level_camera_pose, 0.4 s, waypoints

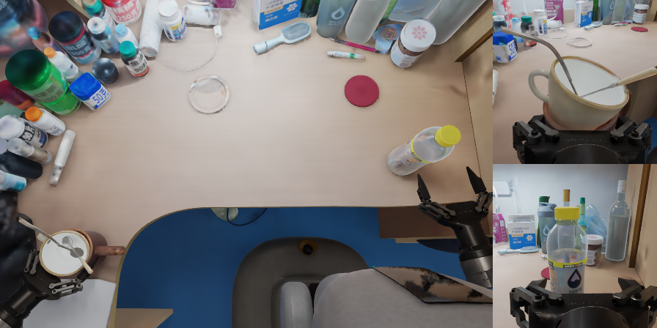R 407 723 153, -13 24 96, 99 -2 14, 103. L -393 789 -7, 47 51 72, 84 -1 -54, 93. Camera 855, -2 97 23, 100 2 0
R602681288487524596599498514103 L402697248547551572584499446093

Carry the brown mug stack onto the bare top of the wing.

L402698249547550573584500445053
